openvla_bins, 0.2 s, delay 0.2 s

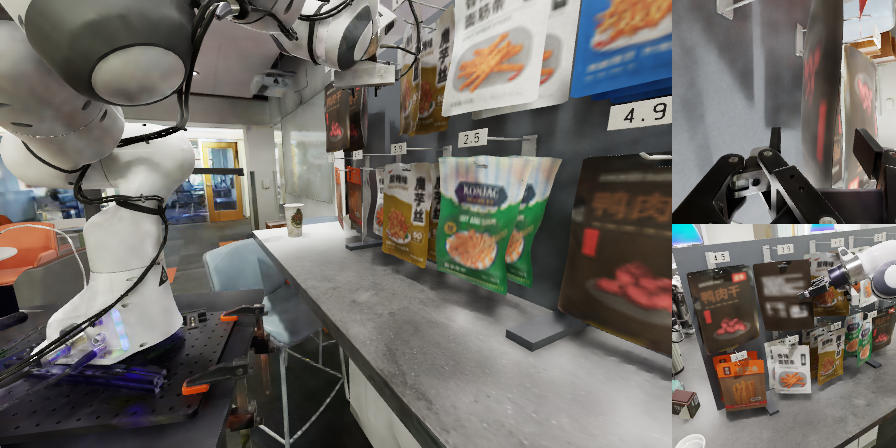R 83 -377 781, 16 19 97, -99 -1 17, 60. Camera 291, -3 -98 -19

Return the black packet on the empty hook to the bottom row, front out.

129 128 128 128 129 128 63
